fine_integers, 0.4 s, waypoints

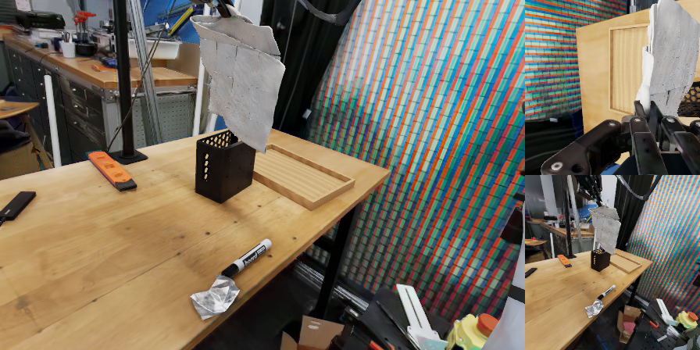R 559 -24 397, -16 -65 -74, 3 75 -66, 9. Camera 128 376 379, 55 -72 -44, -75 -65 12
55852,-2440,39719,-1255,-28069,10640,913

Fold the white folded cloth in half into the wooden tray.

55991,-8465,39695,-1219,-28091,10673,6
